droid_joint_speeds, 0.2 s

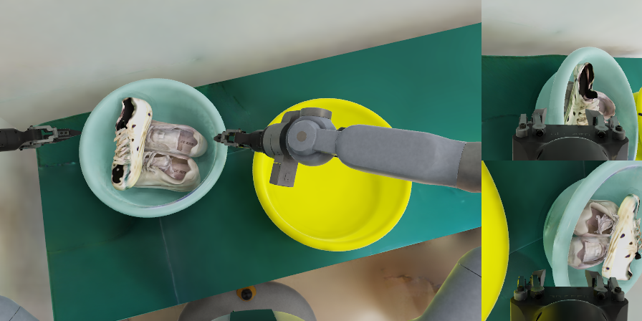R joints -127 -54 80 107 -9 5 -19, 502 23 176, 33 55 -77, 3 81 59, 61. L joints 116 52 -13 -65 -141 27 71, 537 398 192, 29 -67 -68, -12 -73 67, 61. Camera 162 13 1085, 30 -2 -95, -7 -100 0

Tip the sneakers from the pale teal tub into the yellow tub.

[-0.09, -0.07, -0.01, -0.07, -0.04, -0.04, 0.05, 0.42, 0.26, -0.01, -0.14, 0.04, -0.10, -0.13, -0.11, 0.42]
